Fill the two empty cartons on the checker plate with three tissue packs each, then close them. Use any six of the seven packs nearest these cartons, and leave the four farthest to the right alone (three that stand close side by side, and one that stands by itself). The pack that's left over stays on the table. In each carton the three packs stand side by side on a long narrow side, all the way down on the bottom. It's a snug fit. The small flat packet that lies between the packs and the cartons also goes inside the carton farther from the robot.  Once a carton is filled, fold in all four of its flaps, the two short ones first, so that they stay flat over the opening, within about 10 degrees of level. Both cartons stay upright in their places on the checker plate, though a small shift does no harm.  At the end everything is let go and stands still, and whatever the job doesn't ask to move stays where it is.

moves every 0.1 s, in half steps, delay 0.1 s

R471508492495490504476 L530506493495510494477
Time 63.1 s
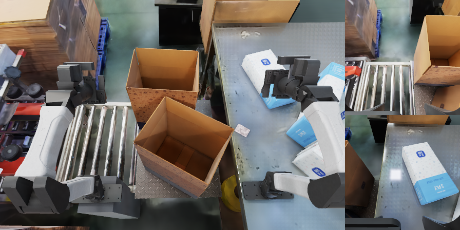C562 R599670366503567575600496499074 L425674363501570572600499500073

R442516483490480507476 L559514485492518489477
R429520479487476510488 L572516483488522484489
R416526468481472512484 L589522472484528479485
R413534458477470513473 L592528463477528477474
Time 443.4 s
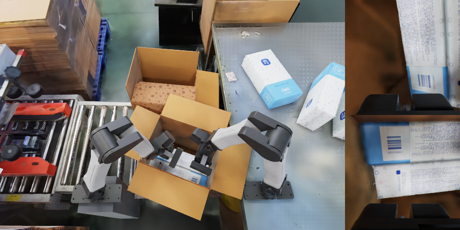C562 R540749332483599497409486540000 L487751344531586540458550424000

R504344502 L481394492494500509500
R507350490499496496500 L478388494494500512500
R509354478499488496500 L481378502495502514500
R525364483498498494514 L478380501496500511500
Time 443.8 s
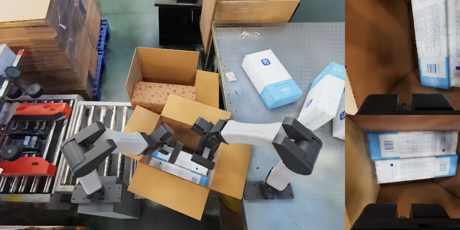C562 R539724333481598498409483539000 L487729344532586541459551425000

R541370494496508495506 L473386498493500508500
R556394511496526495508 L468420491489498506500
R567416525496540495500 L472448489488496504500
R571436531496548495510 L481472484487496500500
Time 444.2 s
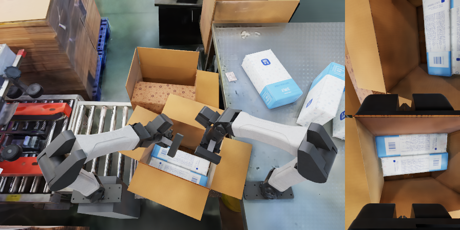C562 R544709334483598498412486546009 L484712345531585542460552424000

R569444531498552497500 L489480486486496495500
R564446532499554498505 L499478488486494488500
R560446532502556499500 L507474492488494484500
R560448532503556500506 L511474494490494480500
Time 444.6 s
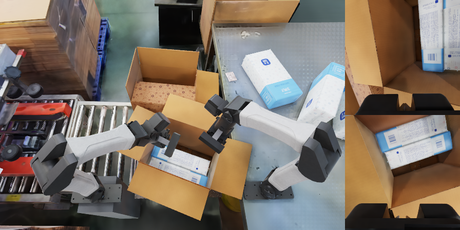C562 R554705339486599497424491565013 L481711342530587538462548421000

R560450532503556500500 L515474494490494480500
R560452530504556499506 L515474494490494480500
R562452528504556499500 L514478495488494481500
R559456525504556499508 L514478495488494481500
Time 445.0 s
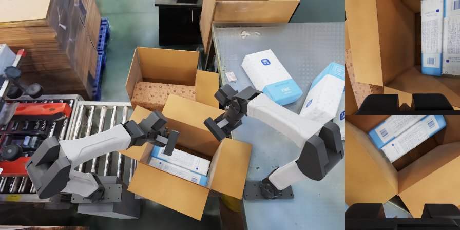C562 R564701343486599499447494585020 L482709340535586536468547418000

R564458524504558499506 L515478494490494480500
R564460522503558498508 L517476492490494480500
R563460520505558496500 L517478492490494480500
R563460517504556495507 L515480494488494481500
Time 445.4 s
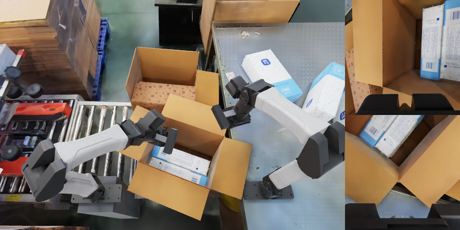C562 R573699346486599501470495595029 L482707339540585535474547416000

R565464516504556495500 L515482494488494481500
R565466513504556495507 L514482492487494480500
R566468510501558494505 L516480491487494480500
R564470509501556494508 L516482491487494480500
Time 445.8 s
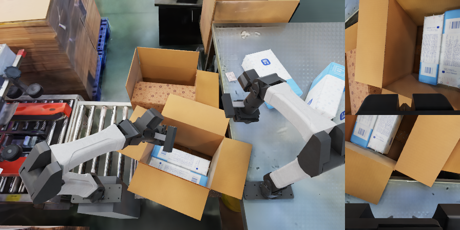C562 R583695348487599503500497600038 L483705338545583533481545413000

R564470509501556494505 L516484491488494481500
R564474504500558493507 L514486489488494481500
R564474502500558493500 L514486489487494480500
R563474500500556493507 L513486490487494480500
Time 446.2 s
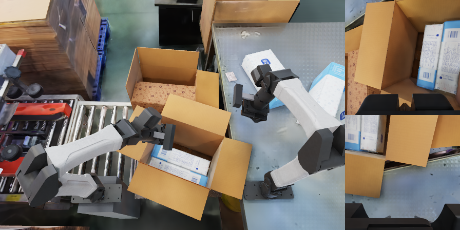C562 R592693348489599504527499596047 L485703336550581531487542410000

R564474499500556493500 L513490490486494481500
R563474497500556493507 L514492489486496481500
R562476496500558493500 L516492488486496481500
R561476494500558493506 L516492488486496481500
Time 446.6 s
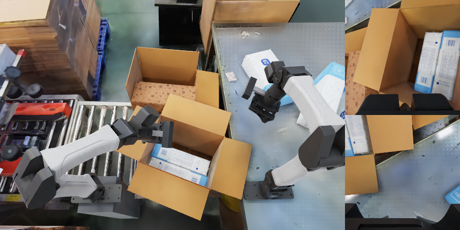C562 R602691348491599505552501586054 L485701335554579529493538408000

R560476492500558493500 L516492488487496480500
R558476491500556493506 L516492488487496480500
R558476491500556493500 L516490488487496480500
R557478489498556491506 L520488490487496477500
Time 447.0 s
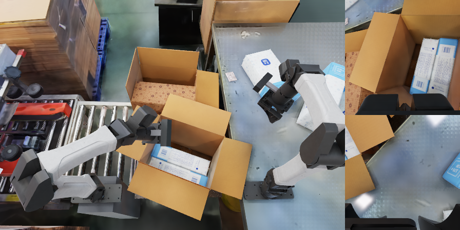C562 R609690346492600505571502571059 L486700332558577526497534406000

R556478488498558491500 L521486491487496477500
R556480485498558491506 L521486491487496477500
R555480483500558493500 L522484493487496477500
R555480483500556493507 L524484492487496477500
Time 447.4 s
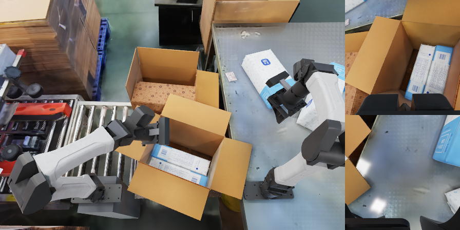C562 R617689344494600504587503549066 L487699330562575523502528404000

R555480483498556491505 L524484492487496477500
R552480483498556491506 L524484492486498475500
R553482480497556492500 L522482493488498474500
R551482479497558492500 L522480493488498474500
